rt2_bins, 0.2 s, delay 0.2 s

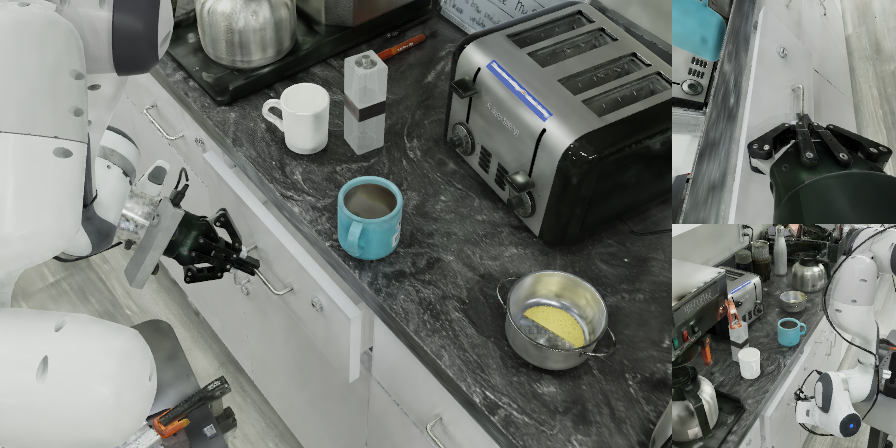R 330 338 -127, 73 -45 -52, -63 -13 -77, 8. Camera 79 -459 888, 30 60 -74, 89 -45 0

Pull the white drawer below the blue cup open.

0 110 125 128 128 127 128 254
